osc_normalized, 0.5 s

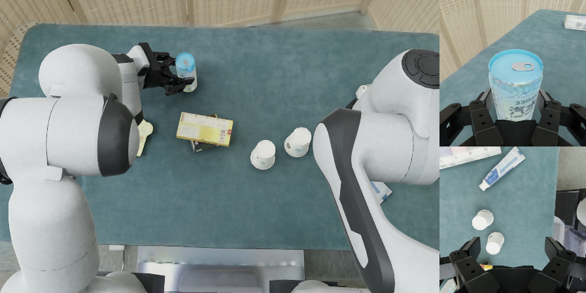R 329 -257 327, 0 1 -100, -100 1 0, 85. L 630 122 90, 42 -76 -50, -88 -48 0, 58. Camera 51 -1 1100, 33 1 -94, 5 -100 1

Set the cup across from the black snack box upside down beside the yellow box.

[0.000, 0.000, 0.000, 0.000, 0.000, 0.000, -1.00, 0.001, 0.003, 0.004, -0.006, 0.005, -0.008, -1.00]
